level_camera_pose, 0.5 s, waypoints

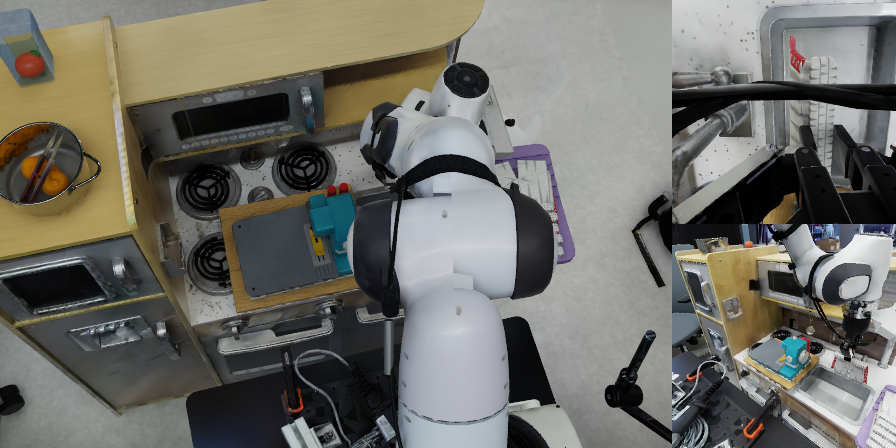R 180 1303 714, -3 99 10, 22 10 -97, 17. Camera 1462, 0 91 42, 100 0 0
R545826429497599510522510403017

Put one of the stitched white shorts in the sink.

R541861426498599512523513404000
